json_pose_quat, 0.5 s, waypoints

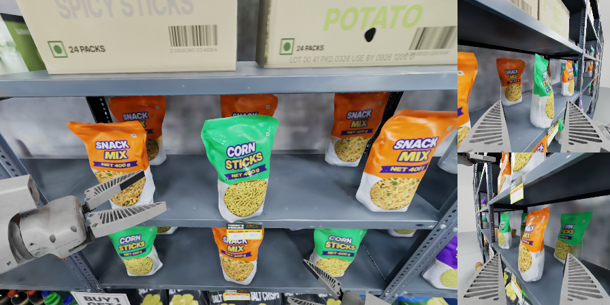R 350 -181 -205, 62 79 -5, 79 -62 0, 118. L 351 191 168, 61 -79 -5, -79 -61 0, 119. Base. Camera 56 24 420, 87 0 -50, -1 -100 -2
{"right": {"position": [0.350, -0.181, -0.205], "rotation": [0.300, -0.653, -0.319, -0.618], "gripper": 0.118}, "left": {"position": [0.351, 0.191, 0.168], "rotation": [0.303, 0.650, -0.318, 0.620], "gripper": 0.119}, "base": [0.000, 0.000, 0.000]}

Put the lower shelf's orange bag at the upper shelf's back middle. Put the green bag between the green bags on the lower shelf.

{"right": {"position": [0.467, -0.082, -0.178], "rotation": [0.365, -0.591, -0.339, -0.634]}, "left": {"position": [0.434, 0.070, 0.210], "rotation": [0.413, 0.568, -0.373, 0.606]}, "base": [0.001, 0.000, 0.000]}
